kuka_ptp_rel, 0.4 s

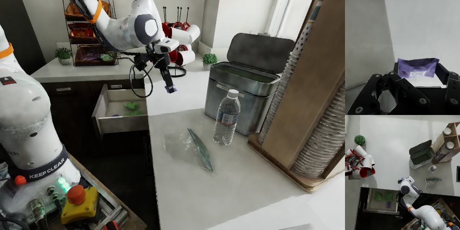R joints -1 -7 -5 -144 -23 151 54, 512 -71 96, 23 -19 -95, 66 75 1, 73. Camera -58 -498 411, 68 49 -54, 60 -80 2

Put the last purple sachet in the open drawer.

PTP_REL {A1 5.97, A2 2.10, A3 6.56, A4 3.86, A5 5.96, A6 -6.46, A7 7.44}
GRIP(32.8)
